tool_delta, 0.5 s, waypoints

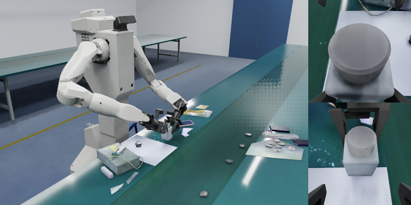R 43 754 1580, 45 60 66, 83 0 -56, 84. L 95 805 1660, -45 57 -69, -84 0 55, 54. Camera 904, 0 34 94, 100 0 0

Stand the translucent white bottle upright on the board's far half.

R502502499500500500501 L505499499499500500493
